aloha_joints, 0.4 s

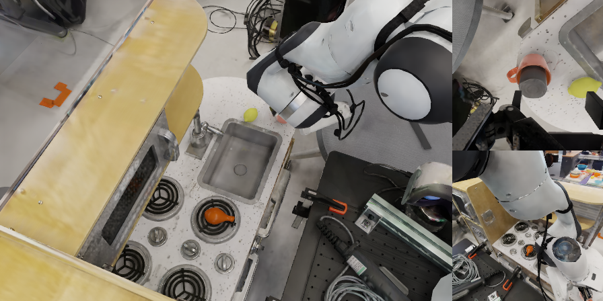R joints -22 50 -4 -110 80 185 -64, 498 -373 121, 26 -25 -93, 66 75 -2, 71. Camera 377 313 1044, 21 -45 -87, -91 -42 0
[-0.392, 0.865, -0.072, -1.922, 1.401, 3.229, -1.124, 0.81]

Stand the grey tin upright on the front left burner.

[-0.338, 0.890, -0.169, -1.902, 1.326, 3.152, -0.978, 0.81]
